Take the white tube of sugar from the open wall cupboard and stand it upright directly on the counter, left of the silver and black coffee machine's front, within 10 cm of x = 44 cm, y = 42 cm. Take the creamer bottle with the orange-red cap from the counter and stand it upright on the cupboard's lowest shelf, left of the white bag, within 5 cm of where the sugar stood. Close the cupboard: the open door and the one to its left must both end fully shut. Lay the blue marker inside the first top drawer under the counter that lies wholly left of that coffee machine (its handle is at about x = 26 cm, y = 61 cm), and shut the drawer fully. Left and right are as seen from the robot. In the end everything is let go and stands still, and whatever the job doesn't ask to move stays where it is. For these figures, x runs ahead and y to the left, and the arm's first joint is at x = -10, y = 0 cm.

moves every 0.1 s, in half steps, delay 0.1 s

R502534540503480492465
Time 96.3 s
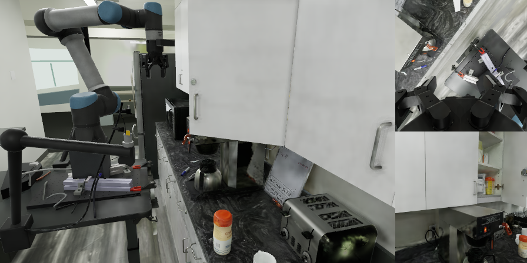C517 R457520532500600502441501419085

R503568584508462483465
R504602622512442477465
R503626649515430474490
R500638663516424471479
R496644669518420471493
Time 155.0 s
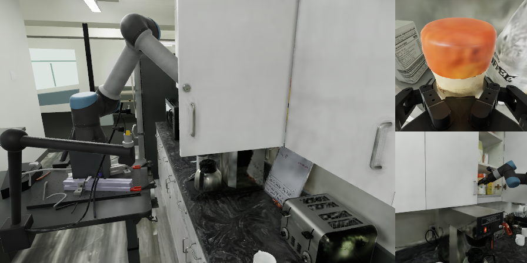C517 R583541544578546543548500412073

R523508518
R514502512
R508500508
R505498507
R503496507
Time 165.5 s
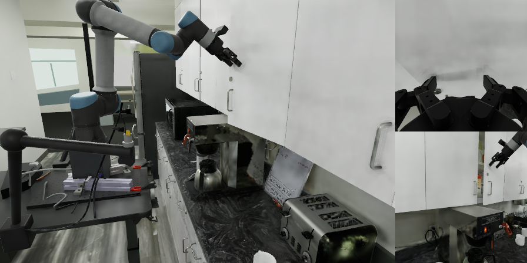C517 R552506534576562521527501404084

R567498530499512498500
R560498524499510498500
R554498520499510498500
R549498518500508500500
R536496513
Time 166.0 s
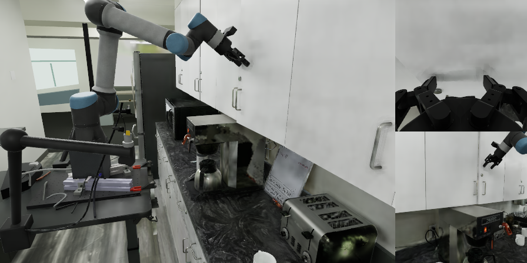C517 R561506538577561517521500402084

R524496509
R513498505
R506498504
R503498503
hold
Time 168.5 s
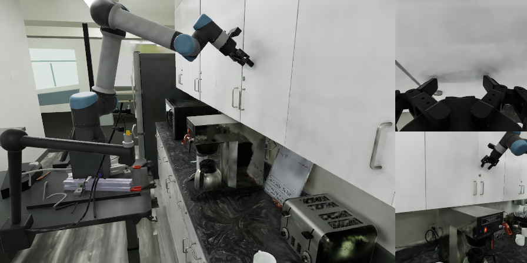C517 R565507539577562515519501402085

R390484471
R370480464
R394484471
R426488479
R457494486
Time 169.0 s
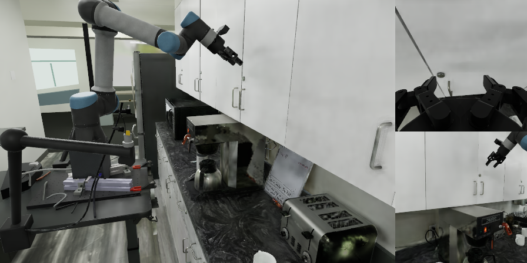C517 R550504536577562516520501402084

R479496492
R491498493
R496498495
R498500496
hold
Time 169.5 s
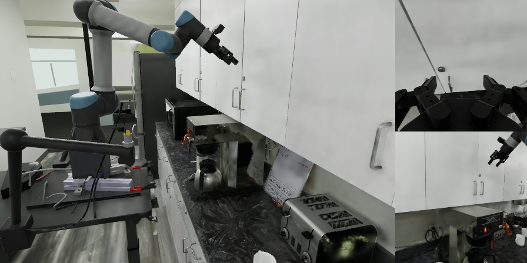C517 R547504535577562516519501402084

hold
hold
hold
hold
hold
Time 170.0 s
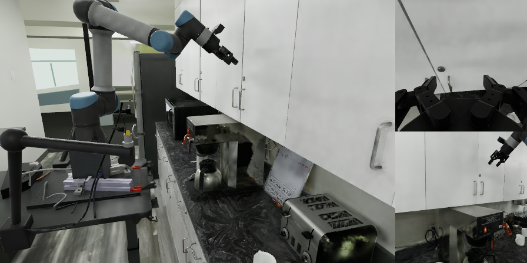C517 R547504535577562516519501402084

hold
hold
hold
hold
hold
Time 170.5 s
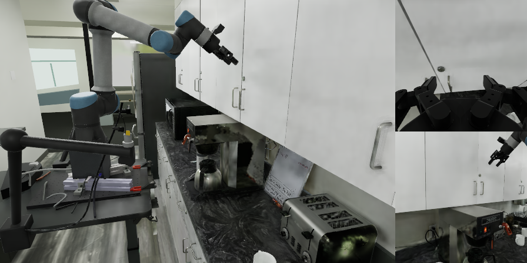C517 R547504535577562515519501402084

hold
hold
hold
hold
hold
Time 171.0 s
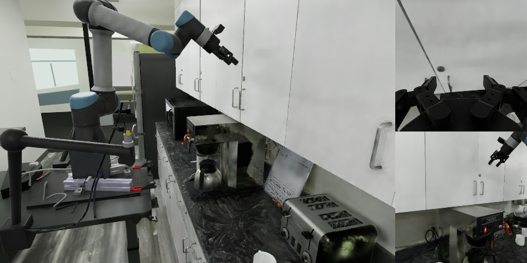C517 R547504535577562515519501402084

done
